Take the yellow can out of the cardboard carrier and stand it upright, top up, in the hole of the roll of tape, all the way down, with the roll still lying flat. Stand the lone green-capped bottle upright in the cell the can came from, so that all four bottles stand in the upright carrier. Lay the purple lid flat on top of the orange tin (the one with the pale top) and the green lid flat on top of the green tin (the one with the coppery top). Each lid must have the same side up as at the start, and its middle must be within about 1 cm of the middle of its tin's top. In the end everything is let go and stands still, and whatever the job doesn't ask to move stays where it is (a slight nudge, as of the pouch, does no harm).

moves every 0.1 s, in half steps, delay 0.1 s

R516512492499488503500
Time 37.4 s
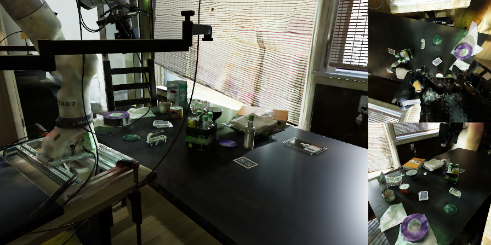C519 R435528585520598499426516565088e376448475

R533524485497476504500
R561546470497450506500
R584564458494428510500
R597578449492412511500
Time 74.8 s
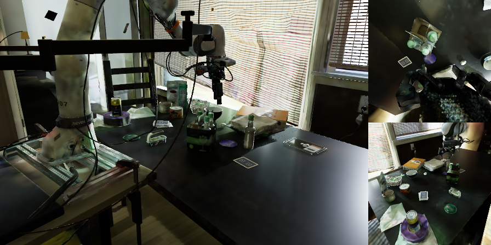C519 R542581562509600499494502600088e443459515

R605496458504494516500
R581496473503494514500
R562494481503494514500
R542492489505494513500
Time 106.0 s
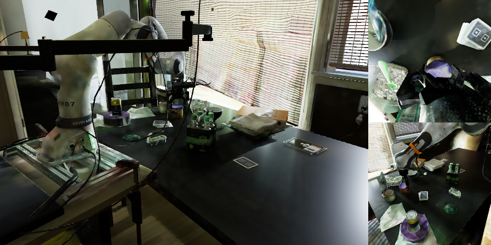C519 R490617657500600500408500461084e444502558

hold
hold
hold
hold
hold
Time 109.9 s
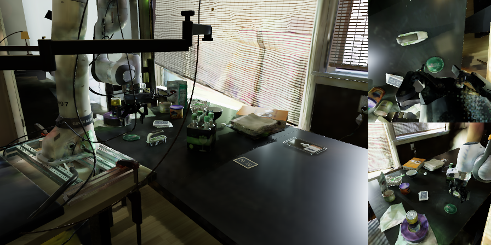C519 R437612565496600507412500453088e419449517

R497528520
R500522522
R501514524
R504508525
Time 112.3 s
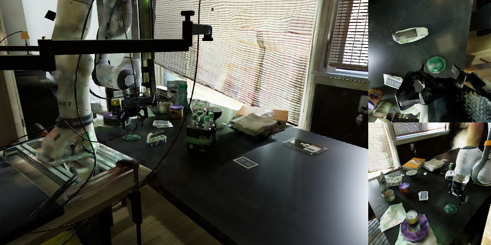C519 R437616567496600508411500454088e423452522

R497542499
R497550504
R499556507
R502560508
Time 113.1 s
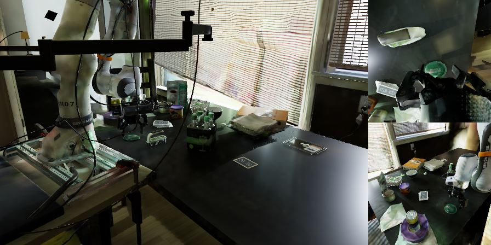C519 R436626566495600507411499454088e429459533

R506538511
R505530513
R503524514
R504520516
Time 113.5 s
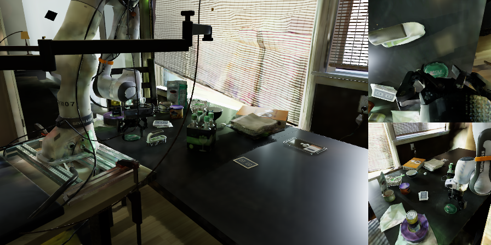C519 R435630567495600507411499454088e431463537

R502518517
R504516512
R505516509
R505514504
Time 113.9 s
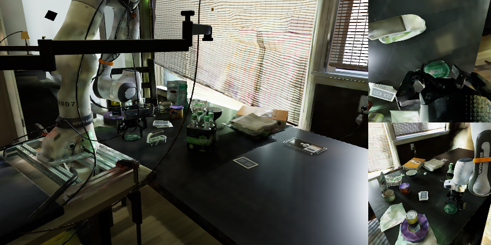C519 R435631569495600507412499453088e431464538

R506514503
R506512503
R506512503
R506512503
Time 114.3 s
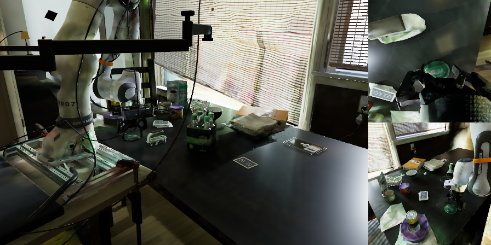C519 R435631569495600508411499453088e431464539

R504508503
R504506500
hold
hold
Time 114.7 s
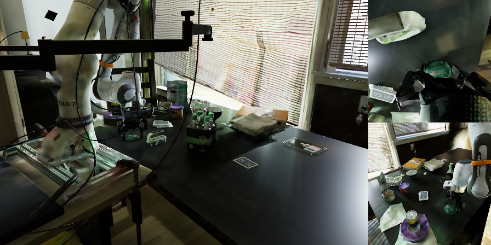C519 R435633569496600508411500454088e431466541

hold
hold
hold
hold
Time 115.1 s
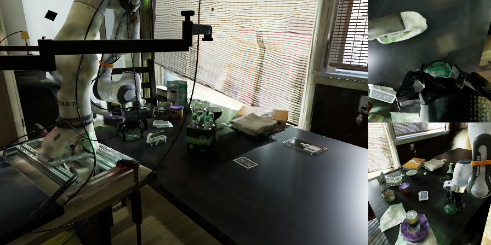C519 R435633569496600508412500453088e431466541

hold
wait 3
R500496500501500502460
R500496500501500502460
R500496500501500502460
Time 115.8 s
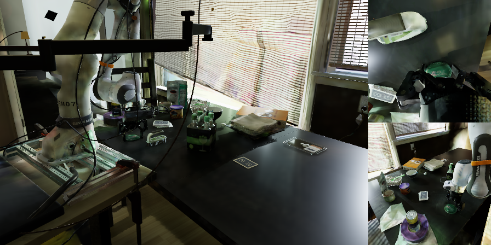C519 R436633569496600508411500453084e431466541

R496498500500500500460
R494498501500500500460
R492498502500500500460
R494498501
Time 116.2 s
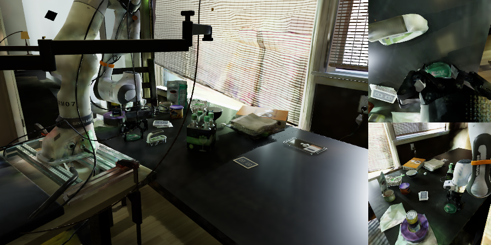C519 R436633569496600508411500454082e432466540

R496498500
R497498499
hold
hold
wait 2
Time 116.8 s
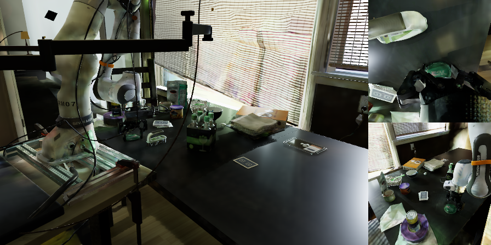C519 R435633569496600508412500453082e431466541

hold
hold
hold
hold
hold
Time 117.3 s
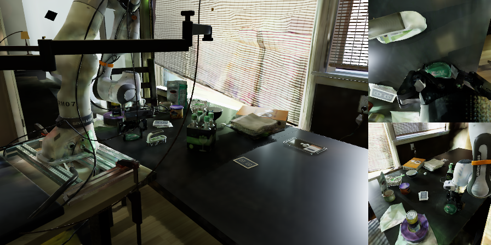C519 R435632569496600508411500454082e431466540

hold
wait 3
R500490500
R500478500
R500464500
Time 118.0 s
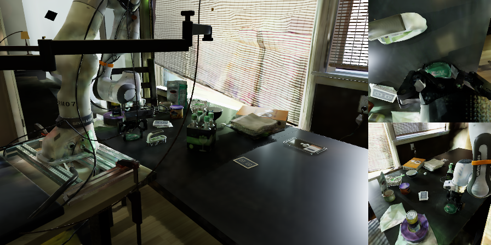C519 R435632569497600508411501454082e431465540

R499452498499502503490
R496432502499506503490
R497414506499512503490
R503398528499518503490
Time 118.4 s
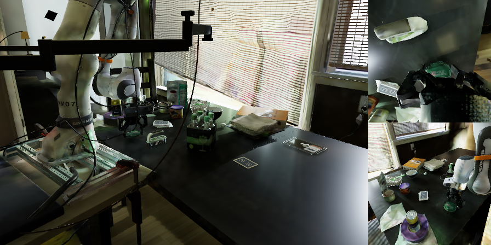C519 R436626570497600509410501456082e428460535

R510386545498522501490
R518400572498526501490
R526418592497528499490
R530444629498532501490
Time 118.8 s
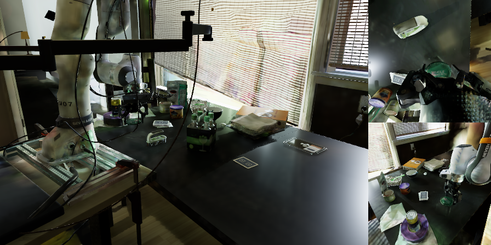C519 R437612578497600510406501467082e420451523

R530466656499536503490
R531482678499538503490
R535494687497538504490
R539506690497538504460
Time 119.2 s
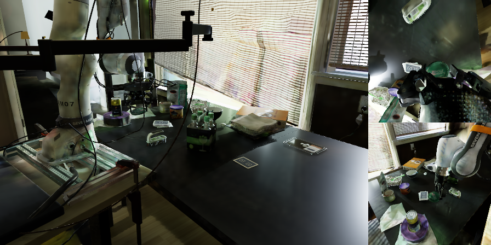C519 R440602599500599512401502485073e416450524

R545514691496538505460
R548518689496538505460
R500500500500500500460
R500500500500500500460
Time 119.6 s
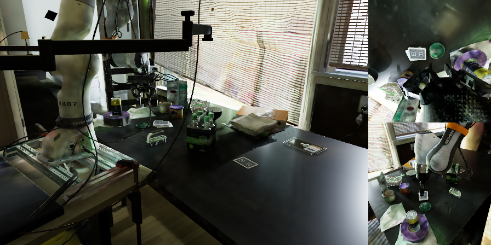C519 R444598624501599513400501504040e419456533

R496502462497496499465
R498498470499496498474
R502496483502496499483
R504500491502496499492
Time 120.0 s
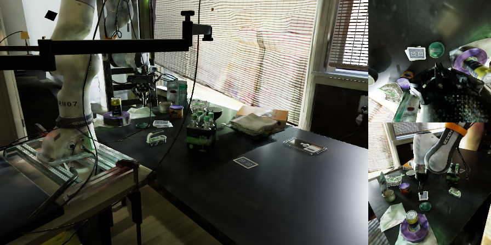C519 R443598623501599512400500505004e418456534

R503504494
R504506495
R504506495
R504504498
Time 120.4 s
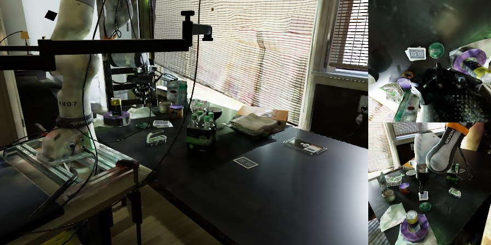C519 R443598622501599513400501505000e418455533

R503504501
hold
hold
hold
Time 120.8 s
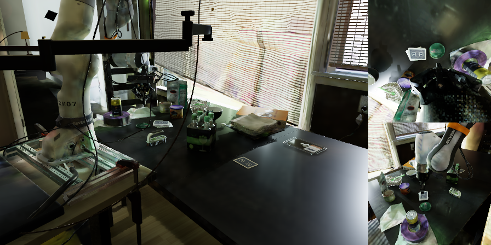C519 R444598622501599513400501504000e419455533

hold
hold
hold
R498514496498506501540
R495522491496514502540
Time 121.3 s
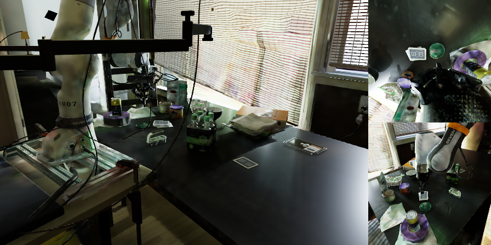C519 R443598622501599513400501503001e419455533

R495528487492526502540
R493530483490534503540
R493528483489542501540
R491526482488546502540
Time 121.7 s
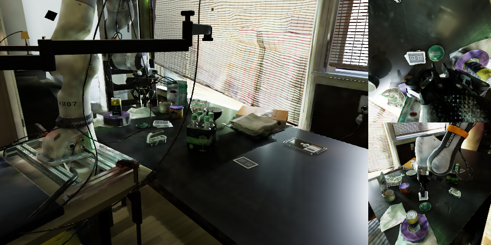C519 R443602620501599510401499513032e419456535

R491528480485550501540
R490532476481554503540
R490538473485544501534
R491540475489532501525
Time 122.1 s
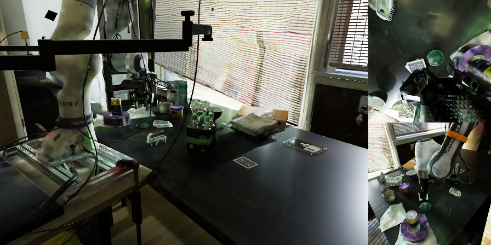C519 R441607616501600505406499534067e418458537

R490542473491520500517
R490544472496512500508
R490538473497510499500
R491532475499508498500
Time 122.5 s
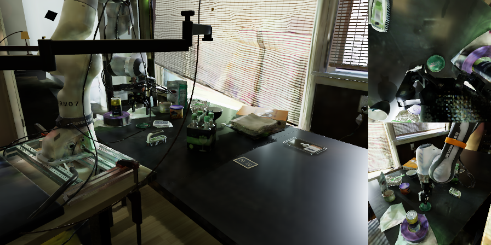C519 R439613613500600501409499542088e419460540

R495518482499508498500
R497508490498506496500
R500500496498506496500
R502498499498506496500
